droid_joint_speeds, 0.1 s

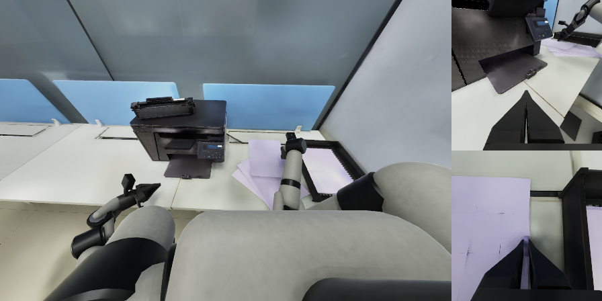R joints 6 -13 14 -115 -56 67 -49, 566 -287 15, 58 -4 -82, -5 -100 2, 8. L joints 47 23 54 -122 28 2 -82, 336 352 67, 70 -67 -26, -69 -72 1, 0. Torso joints 582. Base. Camera 61 60 564, 70 0 -71, 0 -100 0

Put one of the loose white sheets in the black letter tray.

[-0.02, -0.01, 0.04, 0.00, 0.02, 0.04, -0.09, 1.00, 0.00, 0.00, 0.00, 0.00, 0.00, 0.00, 0.00, 1.00, 0.000, 0.000, 0.000, 0.00]
